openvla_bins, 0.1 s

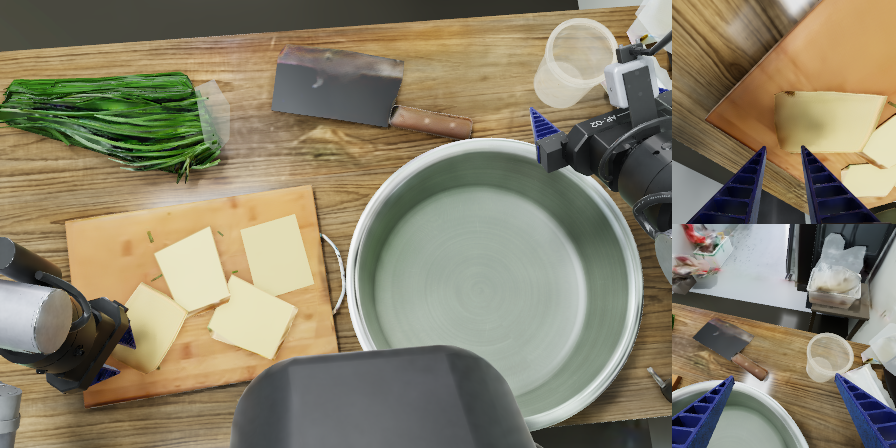R 276 -145 938, -30 -61 73, 93 -36 9, 103. L -284 176 1079, 15 29 95, 52 -84 17, 36. Camera 1148, 0 -20 -98

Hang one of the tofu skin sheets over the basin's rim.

128 128 128 128 128 128 255 128 128 128 128 128 128 88
